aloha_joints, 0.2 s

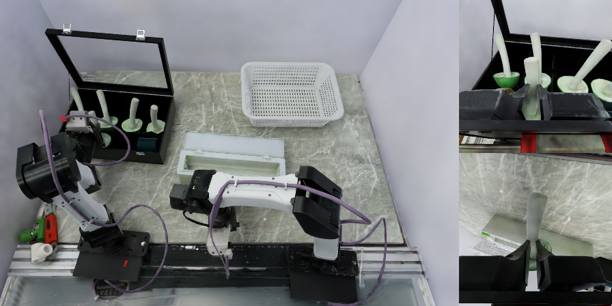R joints 80 108 82 -79 11 -105, 116 -25 102, 14 -29 -95, -9 95 -30, 9. L joints 31 95 13 78 23 1, 345 436 112, 99 14 -6, 14 -99 1, 10. Camera -191 -28 939, 50 2 -87, 8 -100 2
[0.549, 1.650, 0.219, 1.363, 0.408, 0.018, 0.12, 1.395, 1.892, 1.435, -1.381, 0.185, -1.840, 0.10]

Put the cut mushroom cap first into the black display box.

[0.553, 1.690, 0.188, 1.470, 0.413, 0.010, 0.00, 1.402, 1.928, 1.416, -1.367, 0.198, -1.847, 0.03]
